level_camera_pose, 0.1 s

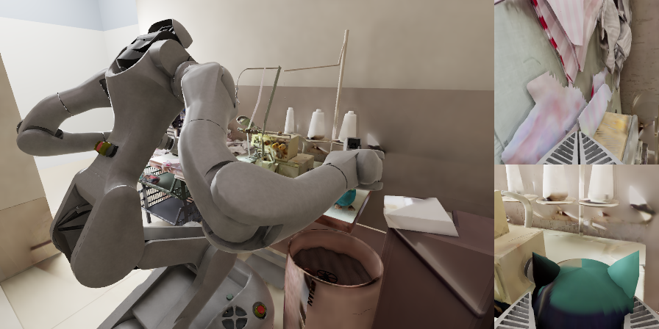R 327 320 781, 22 40 89, 97 0 -24, 93. L -153 380 1107, 73 47 50, 39 -88 27, 0. Camera 443, 0 34 94, 100 0 0
R582580445522540589597500476093 L462595527573547550539412527000

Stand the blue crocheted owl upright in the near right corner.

R580584444521541589597500477089
